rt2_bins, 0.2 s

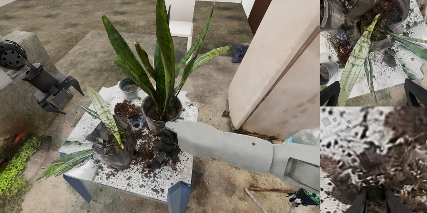R 474 25 13, 0 -1 -100, 56 83 0, 22. L 522 373 331, 7 -32 -94, -74 61 -27, 84. Base. Camera 157 60 743, 65 1 -76, 1 -100 0

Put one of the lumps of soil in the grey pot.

0 123 126 137 127 131 127 196 128 128 128 128 128 128 15 128 128 128
